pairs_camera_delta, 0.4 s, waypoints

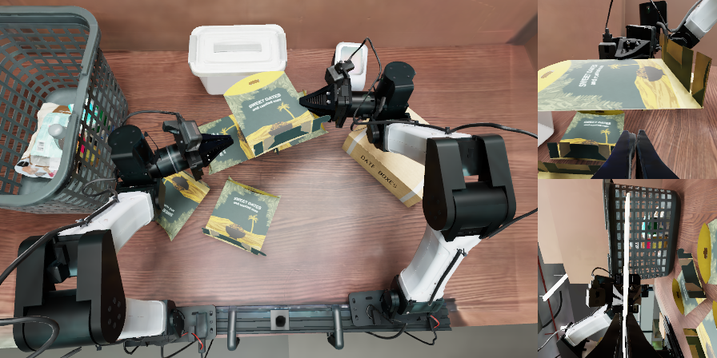R 77 -166 681, -100 -3 1, 0 35 94, 1. L -87 -78 652, 91 -36 19, 41 86 -32, 0. Camera 792, 0 -33 -94

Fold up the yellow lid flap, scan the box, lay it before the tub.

R: position x=+0 y=+0 z=+0 rotation rx=+0.0 ry=+0.0 rz=-0.1 grip=-1 | L: position x=-12 y=-45 z=+50 rotation rx=-0.5 ry=+0.0 rz=+6.0
